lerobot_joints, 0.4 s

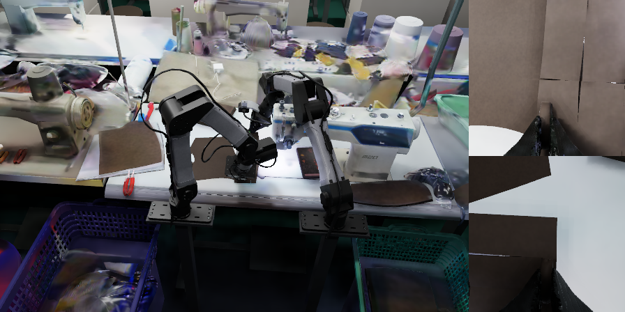R joints 24 142 121 -62 -28 -68, 427 37 36, -11 47 -88, 99 7 -8, 9. L joints -60 90 39 -34 -31 -61, 191 78 20, 47 20 -86, 7 -98 -19, 8. Camera -776 5 986, 74 6 -67, 9 -100 0
{"right_j1.pos": 23.5, "right_j2.pos": 142.3, "right_j3.pos": 120.5, "right_j4.pos": -62.1, "right_j5.pos": -28.2, "right_j6.pos": -67.7, "right_grip.pos": 9, "left_j1.pos": -60.5, "left_j2.pos": 90.5, "left_j3.pos": 38.6, "left_j4.pos": -34.3, "left_j5.pos": -31.1, "left_j6.pos": -61.3, "left_grip.pos": 9}

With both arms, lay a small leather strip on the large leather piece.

{"right_j1.pos": 23.5, "right_j2.pos": 142.0, "right_j3.pos": 119.6, "right_j4.pos": -61.1, "right_j5.pos": -28.2, "right_j6.pos": -67.8, "right_grip.pos": 0, "left_j1.pos": -60.6, "left_j2.pos": 90.2, "left_j3.pos": 39.2, "left_j4.pos": -34.0, "left_j5.pos": -31.0, "left_j6.pos": -61.6, "left_grip.pos": 0}
